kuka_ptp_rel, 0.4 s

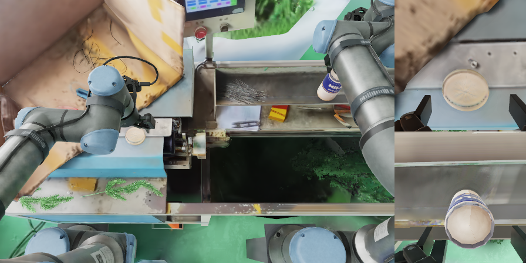R joints -94 -104 -98 -69 89 -5, 545 -506 94, -3 -2 -100, 0 -100 2, 88. L joints -94 -83 -131 -57 90 -4, 360 167 36, -1 -1 -100, -2 -100 1, 88. Camera 13 -41 932, 36 1 -93, 0 -100 -1

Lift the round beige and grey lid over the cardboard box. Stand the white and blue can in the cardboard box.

R: PTP_REL {A1 -0.07, A2 -2.31, A3 -3.41, A4 5.68, A5 -0.03, A6 -0.07}
R: GRIP(47.2)
L: PTP_REL {A1 0.16, A2 -3.00, A3 -2.78, A4 5.78, A5 0.00, A6 0.15}
L: GRIP(47.6)
